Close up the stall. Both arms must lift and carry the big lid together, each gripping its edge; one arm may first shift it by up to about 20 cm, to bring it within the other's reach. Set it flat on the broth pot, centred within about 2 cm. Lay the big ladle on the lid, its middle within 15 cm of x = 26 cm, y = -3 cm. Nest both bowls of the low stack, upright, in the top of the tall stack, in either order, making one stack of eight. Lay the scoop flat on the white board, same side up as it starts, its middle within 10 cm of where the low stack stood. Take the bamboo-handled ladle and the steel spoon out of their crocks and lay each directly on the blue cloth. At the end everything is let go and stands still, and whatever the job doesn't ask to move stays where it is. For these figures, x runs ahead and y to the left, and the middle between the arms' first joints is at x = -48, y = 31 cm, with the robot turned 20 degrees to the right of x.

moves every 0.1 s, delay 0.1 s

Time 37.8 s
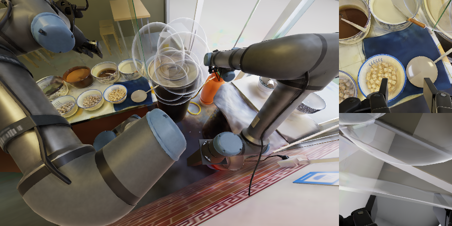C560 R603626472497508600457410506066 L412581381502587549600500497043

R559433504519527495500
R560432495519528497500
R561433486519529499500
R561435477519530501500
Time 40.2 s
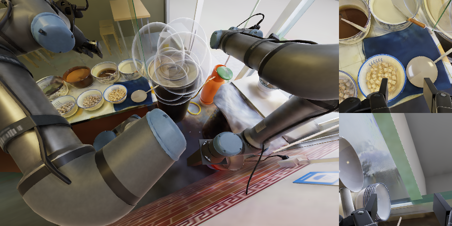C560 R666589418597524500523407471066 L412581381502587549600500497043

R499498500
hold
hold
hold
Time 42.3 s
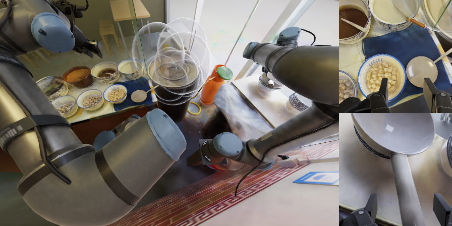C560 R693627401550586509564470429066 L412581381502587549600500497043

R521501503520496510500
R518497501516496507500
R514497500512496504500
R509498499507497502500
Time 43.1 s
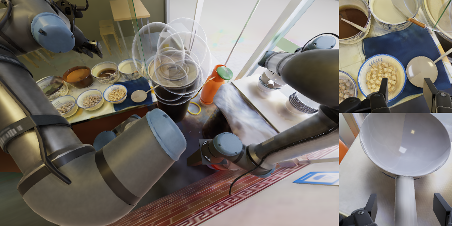C560 R701626403537585538571500429066 L412581381502587549600500497043

R501502499
R500502499
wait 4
R501506500
R503512501
R504517502
R504517502
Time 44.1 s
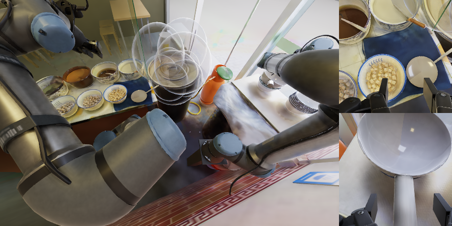C560 R702629403537585537571500429066 L412581381502587549600500497043

R503516502
R503516501
R503516501
R503515501
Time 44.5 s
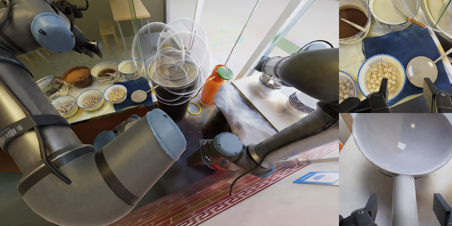C560 R703635403537585537571500429066 L412581381502587549600500497043

R503514502
R503515503
R504516503
R504516503
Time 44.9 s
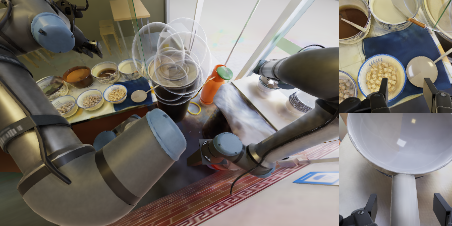C560 R704640404537585537571500429066 L412581381502587549600500497043

R503516503
R503516503
R503516503
R503515503
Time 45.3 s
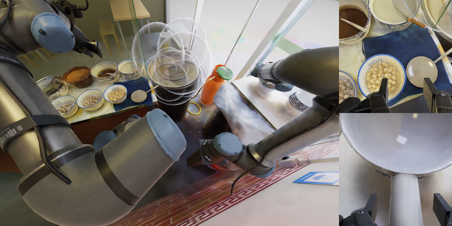C560 R705646405537585537571500429066 L412581381502587549600500497043

R502509502500500500460
R501504501500500500460
R500500500500500500460
R500500500500500500460
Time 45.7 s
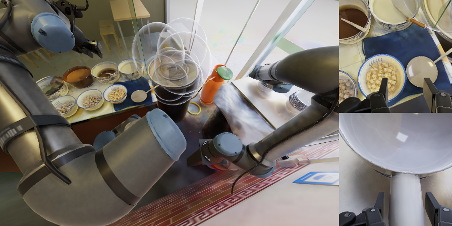C560 R706649406537585537571500429049 L412581381502587549600500497043

R500500500500500500464
R500500500500500500464
R500500500500500500464
hold
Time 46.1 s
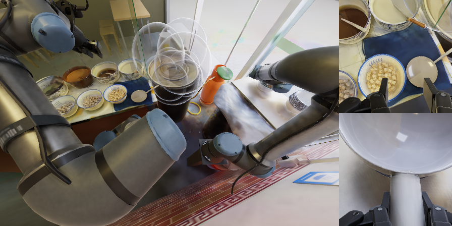C560 R706649406537585537571500429037 L412581381502587549600500497043

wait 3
R500488500
R500477500
R500467501
R501465502
R497464503
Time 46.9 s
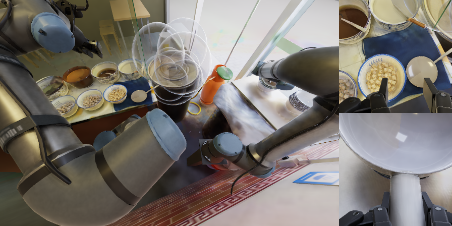C560 R706642405537585537571500429037 L412581381502587549600500497043

R493463505
R478462512
R468461519
R474473515
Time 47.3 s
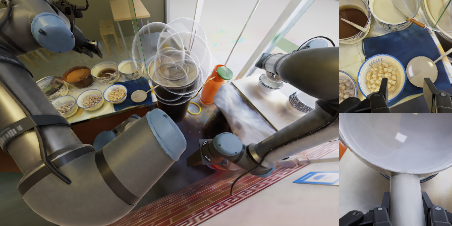C560 R701630408537585537571500429036 L412581381502587549600500497043

R490486507
R500496501
R500497501
R500497501
R500497500
R500498500
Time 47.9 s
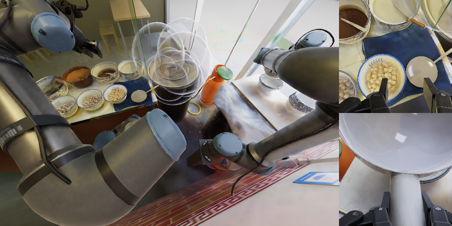C560 R697626411537585537571500429036 L412581381502587549600500497043

hold
hold
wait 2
R494501508500498500490
R478504528500494499490
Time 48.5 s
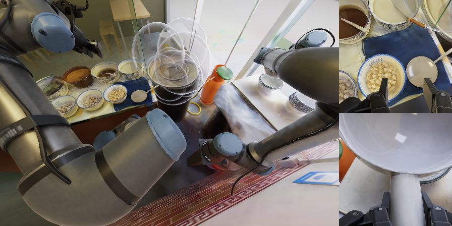C560 R697625411537585537571500429036 L412581381502587549600500497043

R453508557501486497490
R424513584501479496490
R395516601502473495490
R424512568501482497490
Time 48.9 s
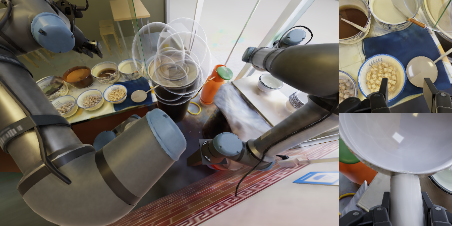C560 R678628432533583545582498443036 L412581381502587549600500497043

R406515569501480497490
R379518574502475496490
R388516567502477496490
R379517555502477496490
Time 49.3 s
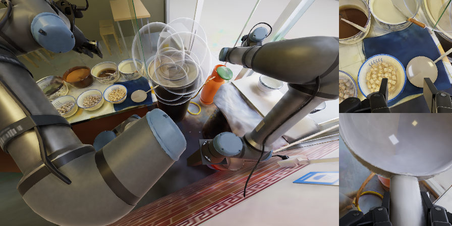C560 R639633461522581555595495470036 L412581381502587549600500497043

R358519550503475496490
R369518544503476497490
R374518529503478497490
R364519519503477497490
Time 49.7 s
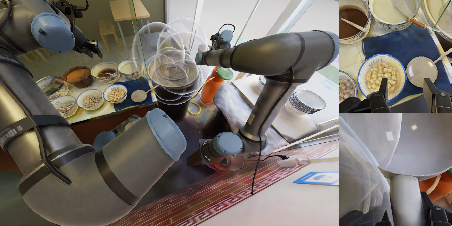C560 R595639477509578562600491497036 L412581381502587549600500497043

R376517516502480497490
R393515504503483498490
R400514498503484498490
R381517493503480498490
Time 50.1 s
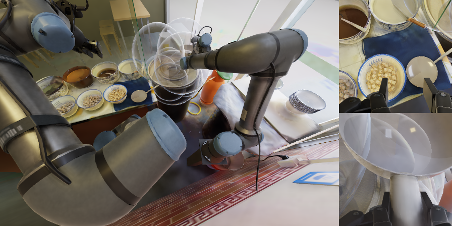C560 R553644482496575566597488520036 L412581381502587549600500497043

R427511493501488498490
R469506496501495499490
R492503499
R500503500
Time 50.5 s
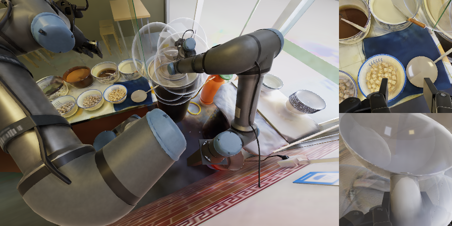C560 R527647481487574566593486534036 L412581381502587549600500497043

R500504499
R500503499
R500503499
R500502500
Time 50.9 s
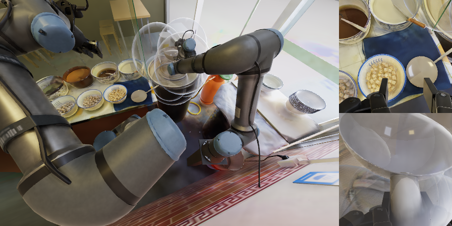C560 R527647480487574567593486534036 L412581381502587549600500497043

R500502500
hold
hold
hold
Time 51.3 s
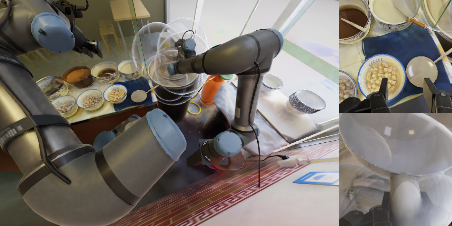C560 R527647480487574566593486534036 L412581381502587549600500497043

R500506500
R500512500
R500516499
R500516499
R500516499
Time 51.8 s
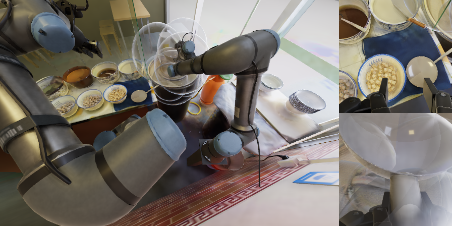C560 R527651480487574566593486534036 L412581381502587549600500497043

R500516500
R500511500500500500518
R500506500499500500518
R500502499499500500518
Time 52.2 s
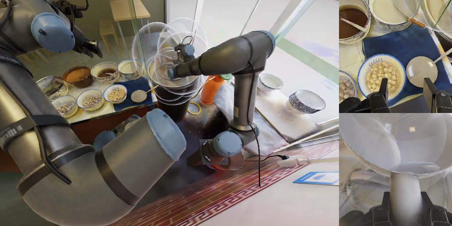C560 R527656480487574566593486534039 L412581381502587549600500497043

R500501500499500500511
hold
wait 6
R501486500
R501471500
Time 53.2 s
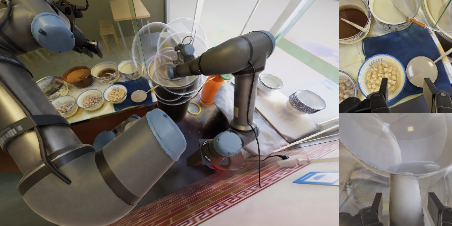C560 R527656480487574566593486534054 L412581381502587549600500497043

R508459505499503499500
R516458510497506498500
R530462518494511496494
R538464521492513495494
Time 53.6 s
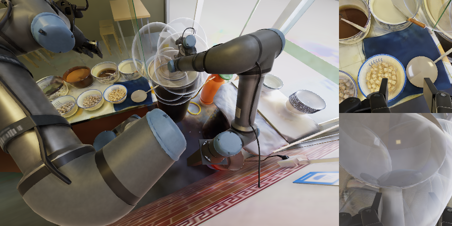C560 R531644483492577564594485530054 L412581381502587549600500497043

R527477516495510496495
R512489506498504498500
hold
hold
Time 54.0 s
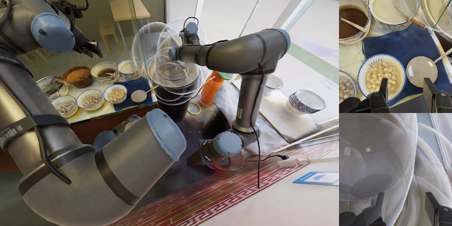C560 R539636487502580560596483521048 L412581381502587549600500497043

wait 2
R511501502499502499500
R545505508496506497500
R595511515492513495500
R644517514488520493500
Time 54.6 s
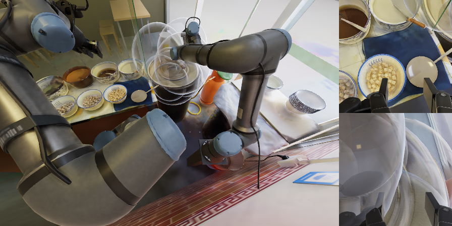C560 R549638488506582557597481517048 L412581381502587549600500497043

R605512508492515495500
R626514497489517494500
R656516482485521494500
R640514483487518495500
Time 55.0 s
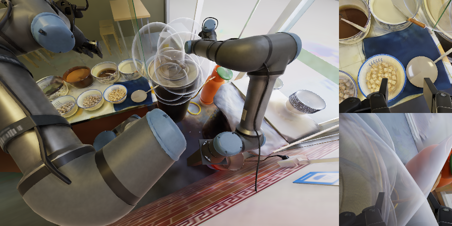C560 R594643490523588542597475499048 L412581381502587549600500497043

R642512466486519496500
R656513445484521496500
R638510451486519497500
R623509440487518498500
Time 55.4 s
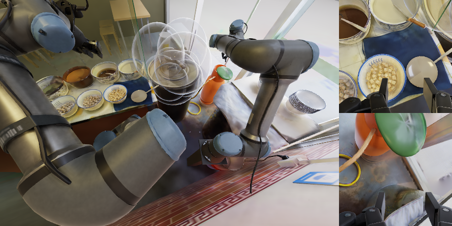C560 R651648475536592516592468479048 L412581381502587549600500497043

R620508427486518500500
R607506435488516500500
R582504440490513501500
R565503446491511501500
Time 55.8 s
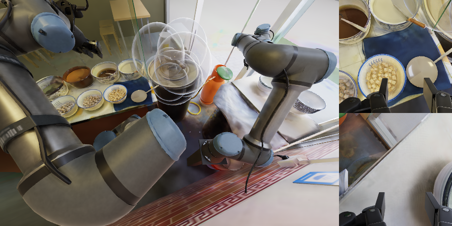C560 R689650452537593495587463467048 L412581381502587549600500497043

R566503444491511501500
R528502475496505500500
R508501494
hold
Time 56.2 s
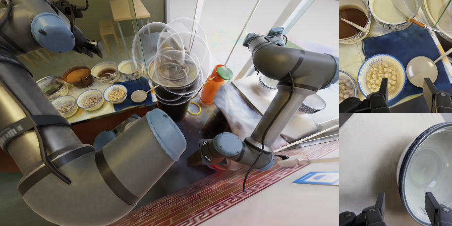C560 R706651437535592483584461461048 L412581381502587549600500497043

hold
hold
R502506499500499500488
R504512499500499501488
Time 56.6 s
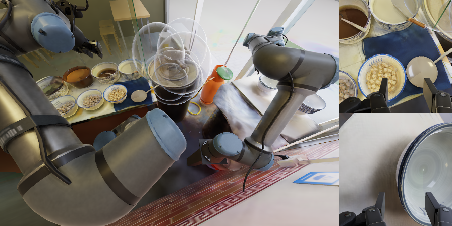C560 R707651437536592483583461461048 L412581381502587549600500497043

R506516498500499501489
R506517498
R506516498
R505513497
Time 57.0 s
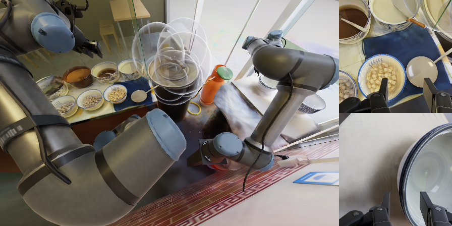C560 R708656437535592484584461462037 L412581381502587549600500497043

R505512497
R505513497
R506515497
R506515497
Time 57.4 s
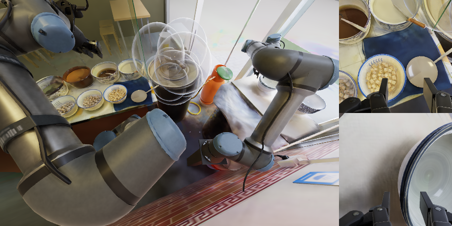C560 R710660436535592484584461462037 L412581381502587549600500497043

R506516497
R506515497
R504510497499500500463
R502504498499500500463
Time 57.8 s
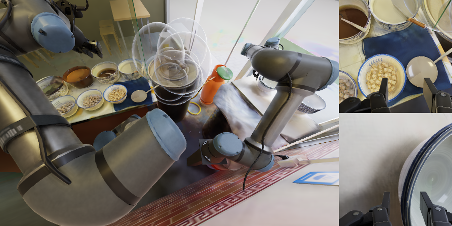C560 R712665435535592484584461462036 L412581381502587549600500497043

R501501499500500500465
R501500500500500500480
R500500500500500500490
R500500499500500500490
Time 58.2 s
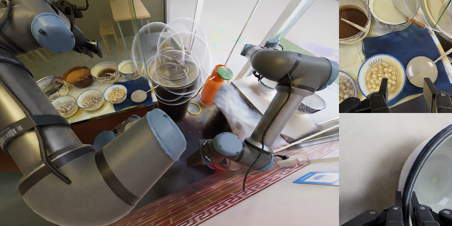C560 R712666435535592483584461462011 L412581381502587549600500497043

R500500500500500500490
hold
hold
hold
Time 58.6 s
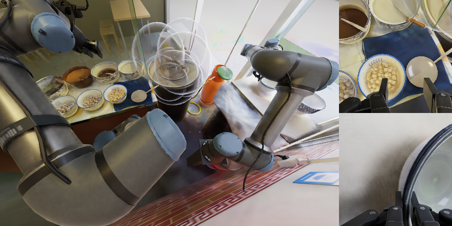C560 R712666435535592483584461462010 L412581381502587549600500497043

hold
R500489500
R500478500
R501465499
R502459497500501498491
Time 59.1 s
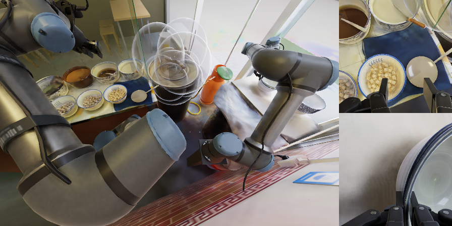C560 R712662435535592483584461463009 L412581381502587549600500497043

R502452493499501497492
R503446490499502495492
R502443490499501495492
R502443489499501495492
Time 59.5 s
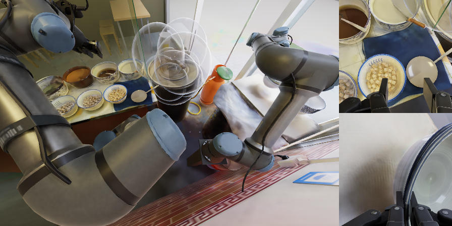C560 R713646432538591481582458462008 L412581381502587549600500497043

R502443488499501495492
R502443488499501495492
R501462493499501497492
R500481498
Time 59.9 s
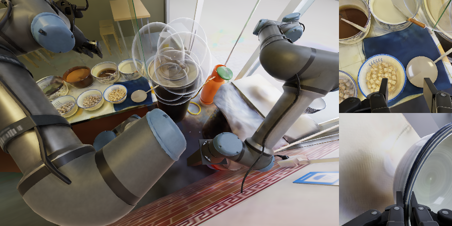C560 R714627427542588478579452462008 L412581381502587549600500497043

R499497501
hold
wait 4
R524500475500505499492
R573501416499516498492
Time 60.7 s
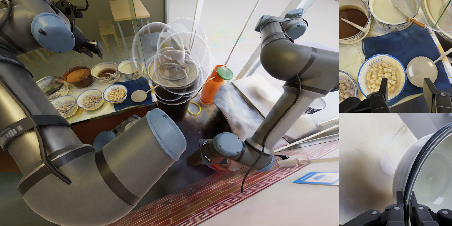C560 R714624427543588478579452461008 L412581381502587549600500497043

R569501421499515498492
R581499390499520497492
R559499409500516498492
R551499419499514498492
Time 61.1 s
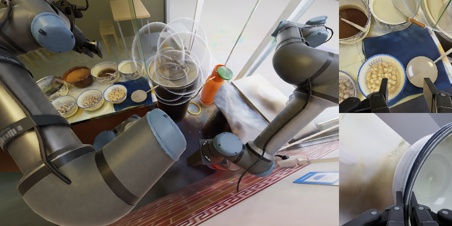C560 R738626396540586468568449447008 L412581381502587549600500497043

R513497478500504500492
hold
hold
hold
